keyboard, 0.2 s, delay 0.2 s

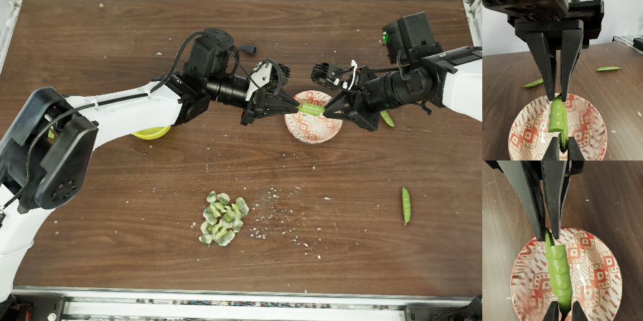R 168 635 347, -61 78 15, 29 4 96, 9. L 93 633 354, 96 23 -17, -18 4 -98, 6. Camera 726, -1 93 36, 100 1 0

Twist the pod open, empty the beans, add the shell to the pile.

R> x2 L> k5 q1 j1 x2
